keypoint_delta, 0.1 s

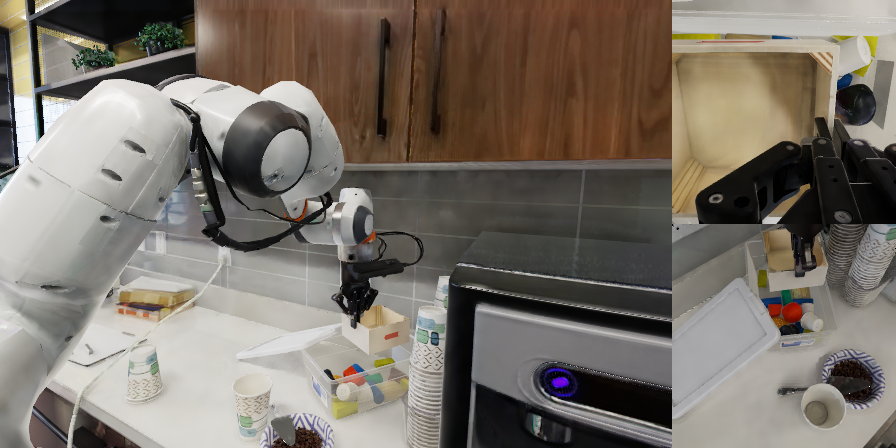R 57 343 824, 4 100 1, -87 4 -49, 5. Camera 548, 0 11 99, 100 -2 0

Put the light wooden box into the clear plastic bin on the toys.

R548504539489502492497500498
